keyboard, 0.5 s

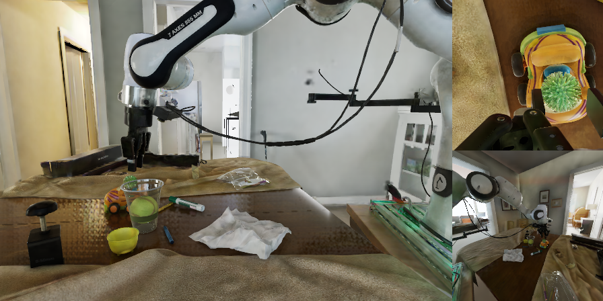R -256 158 685, -14 99 4, -8 3 -100, 39. Camera 282, 0 17 99, 100 0 0

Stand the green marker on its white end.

> d58 f13 w13 k4 e15 l12
